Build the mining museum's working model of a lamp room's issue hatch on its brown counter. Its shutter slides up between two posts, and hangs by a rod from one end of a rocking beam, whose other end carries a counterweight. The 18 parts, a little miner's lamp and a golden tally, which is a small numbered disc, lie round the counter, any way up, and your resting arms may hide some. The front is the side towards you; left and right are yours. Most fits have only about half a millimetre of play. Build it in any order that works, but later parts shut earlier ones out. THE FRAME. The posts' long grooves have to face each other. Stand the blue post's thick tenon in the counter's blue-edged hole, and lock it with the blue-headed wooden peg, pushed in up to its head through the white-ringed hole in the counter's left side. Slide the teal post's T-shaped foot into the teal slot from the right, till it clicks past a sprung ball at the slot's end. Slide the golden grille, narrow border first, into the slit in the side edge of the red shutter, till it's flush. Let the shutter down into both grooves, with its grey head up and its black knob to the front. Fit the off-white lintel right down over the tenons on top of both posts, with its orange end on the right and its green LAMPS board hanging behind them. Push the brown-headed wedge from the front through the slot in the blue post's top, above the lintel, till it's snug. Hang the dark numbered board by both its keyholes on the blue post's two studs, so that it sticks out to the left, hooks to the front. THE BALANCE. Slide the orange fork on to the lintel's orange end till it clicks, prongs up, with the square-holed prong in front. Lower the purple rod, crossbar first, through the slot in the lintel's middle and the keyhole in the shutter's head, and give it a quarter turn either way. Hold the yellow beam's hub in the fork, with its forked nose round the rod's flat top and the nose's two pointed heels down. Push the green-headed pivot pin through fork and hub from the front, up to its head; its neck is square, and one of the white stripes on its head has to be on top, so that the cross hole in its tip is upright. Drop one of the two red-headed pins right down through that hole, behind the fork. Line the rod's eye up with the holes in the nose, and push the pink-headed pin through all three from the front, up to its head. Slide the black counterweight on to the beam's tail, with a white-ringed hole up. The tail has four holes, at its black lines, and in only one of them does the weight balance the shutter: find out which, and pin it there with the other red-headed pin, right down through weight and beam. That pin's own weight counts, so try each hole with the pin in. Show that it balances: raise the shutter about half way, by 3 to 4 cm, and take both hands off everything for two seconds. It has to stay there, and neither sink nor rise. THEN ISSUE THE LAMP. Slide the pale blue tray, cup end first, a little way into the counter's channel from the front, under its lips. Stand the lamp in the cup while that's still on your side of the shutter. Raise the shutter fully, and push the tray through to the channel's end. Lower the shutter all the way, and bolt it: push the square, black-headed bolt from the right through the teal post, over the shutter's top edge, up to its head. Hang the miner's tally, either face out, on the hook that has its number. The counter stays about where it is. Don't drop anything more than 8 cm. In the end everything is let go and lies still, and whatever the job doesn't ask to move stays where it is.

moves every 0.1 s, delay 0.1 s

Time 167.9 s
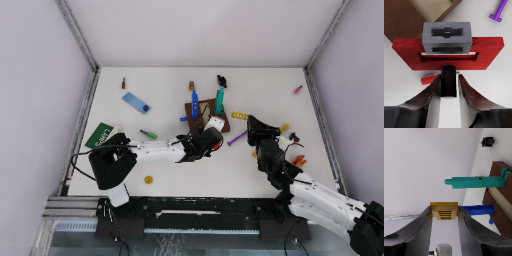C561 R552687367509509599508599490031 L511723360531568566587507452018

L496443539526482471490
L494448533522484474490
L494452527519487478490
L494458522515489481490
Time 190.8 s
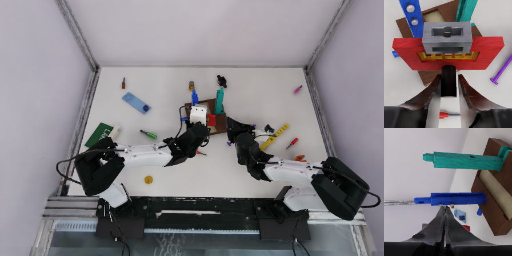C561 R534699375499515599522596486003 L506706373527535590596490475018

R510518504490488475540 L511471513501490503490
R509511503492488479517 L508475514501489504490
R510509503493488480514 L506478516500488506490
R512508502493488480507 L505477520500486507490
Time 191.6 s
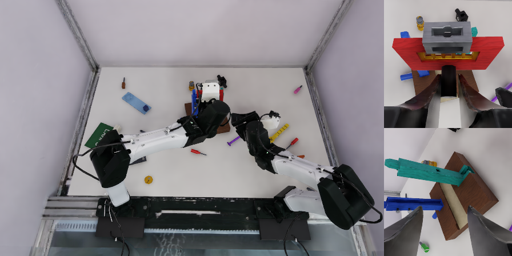C561 R543706380495530595557579478055 L514684385507529595600492495018

R518503499493488482500 L494489530501484507490
R518504496492486481500 L490488532502483506490
R517504496493487483500 L491489530502484504490
R521503494492485482500 L491500524501487505490
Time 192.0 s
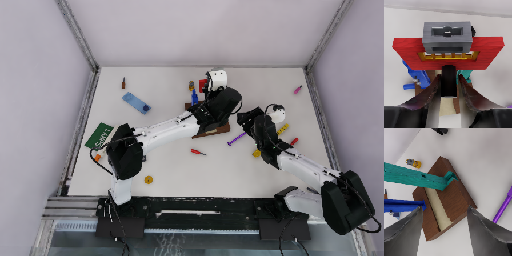C561 R550706381495537593569568477055 L516678394494526596600494508018

R524504491491483480500 L491512516499490506490
R531504488490482478500 L492516509498493506490
R534503485490480477500 L494514505498495505490
R534506479489478477500 L494509503499496504490
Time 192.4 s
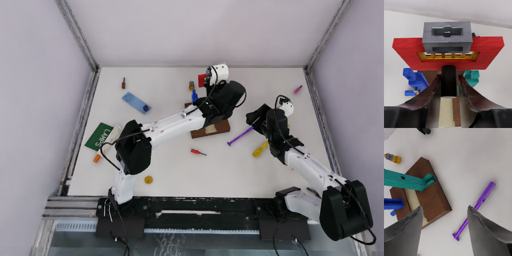C561 R561707381495545589582553478055 L515679399486525596599497516018

R534508476488477477500 L494504502499496503490
R520507479490481484500 L495503502499497502490
R519508477490481485500 L495503502499497502490
R521508475490480485500 L496505502499498502490
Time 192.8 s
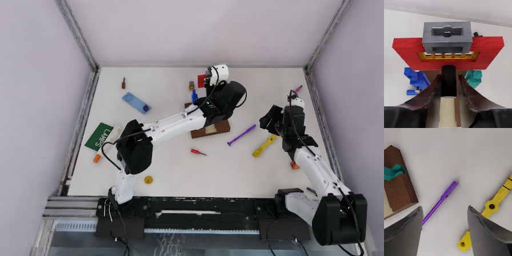C561 R573708376494555583592535484055 L514679399484525595598498517018

R520506477492483487500 L497505502
R524505475492484487500 L499504501
R522506473492482487500
R520506474492483489500
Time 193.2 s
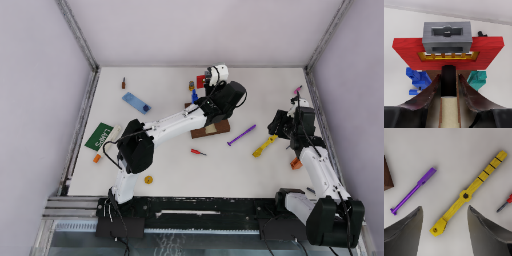C561 R582711370493563577597521491055 L513681400482526595598500519018

R524509471491484489500 L500497500
R521511469490483489500 L500498500
R520512469490483490500
R519514466490483491500
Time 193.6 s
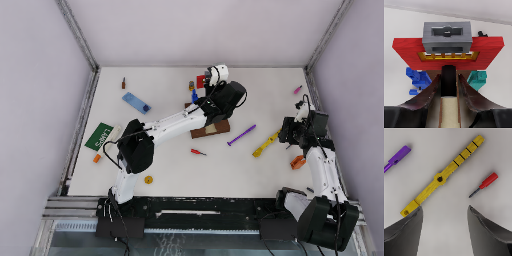C561 R592714363495571570600509498055 L513681400482526595598500519018

R517515464489483493500
R516516464489483494500
R512516465489484497500
R507514468491486499500
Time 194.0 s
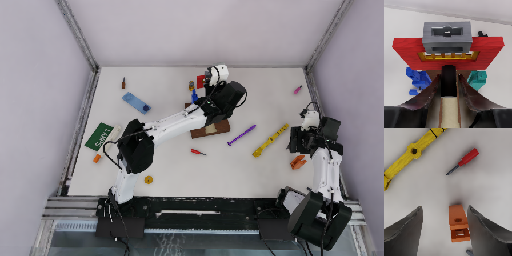C561 R601718353497579561600500505055 L513681400482526595598500519018

R503513472492488501500
R500511477494489502500
R497510481495490503500
R495509484496492505500
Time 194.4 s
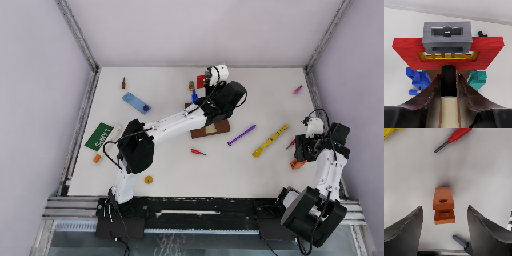C561 R606721345497584555599496511055 L513681400482526595598500519018

R494508486497494505500
R494507488498495506500
R493507489498496506500
R493507489498496506500
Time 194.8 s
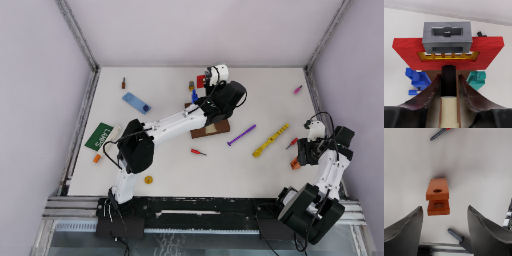C561 R608722342496585552599496513055 L514680400482526595598500519018

R492507489498497506500
R491506491499497506500
R489506494499496507500
R488505496500496507500
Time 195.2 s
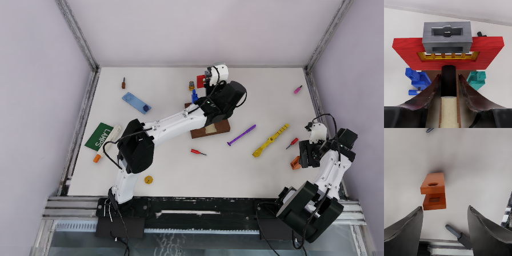C561 R609723340497586550599496513055 L514680400482526595598500519018

R487505497500496507500
R488504497500497506500
R488504497500497506500
R489504497500498506500
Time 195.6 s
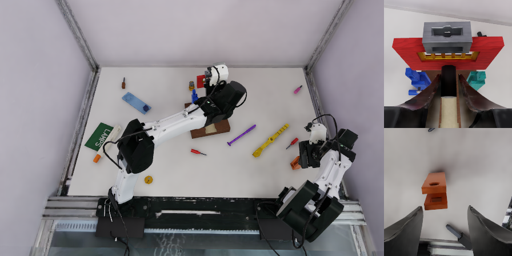C561 R609723340495586550599497515055 L514680400482526595598500519018

R492504497500498505500
R494504497499499503500
R496504498
R497504498
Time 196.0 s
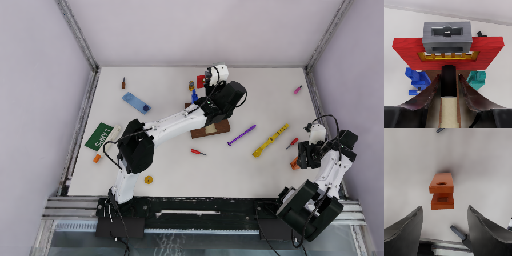C561 R607723339491586551599501516055 L513681400482526595598500519018

R498503499
hold
hold
hold
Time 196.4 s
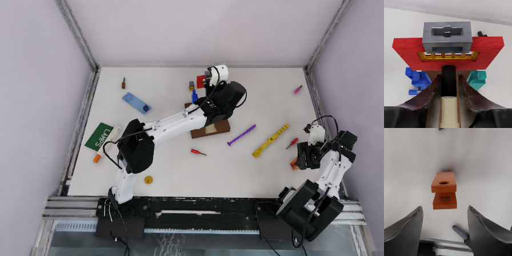C561 R606724339490586550599502516055 L513681400482526595598500519018

L500503500
L500506500
L500509500
L501508500
L501507501
L501506501
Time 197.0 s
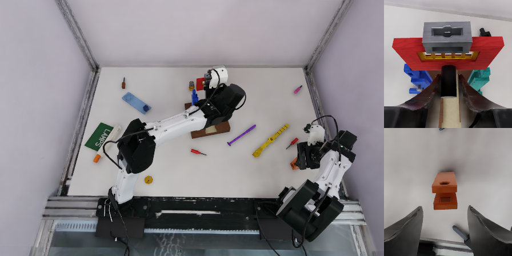C561 R606724339490586550599502517055 L513684399481526595598501519018

L501506501
L501507501
L502506501
L502506501
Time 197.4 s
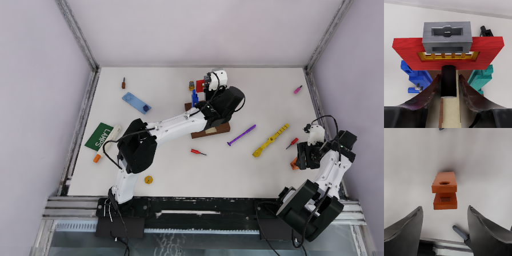C561 R606724339490586550599502516055 L513688399481526595598501519018

L502507501
L502509501
L502506501
L502506502
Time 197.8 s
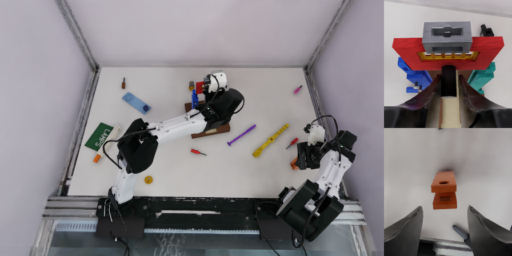C561 R606724339490586550599502516055 L513690399482526595598501519018

L502507502
L502507501
L501509501
L502510501
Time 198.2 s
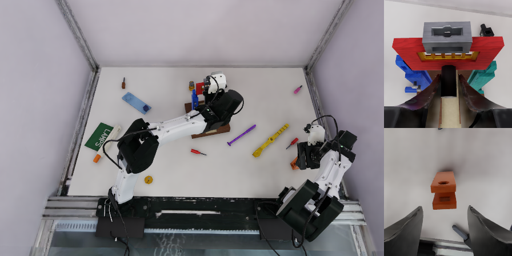C561 R606724339490586550599502516055 L513691399482526595598500519018

L502509501
L502507501
L502505502
L502505502
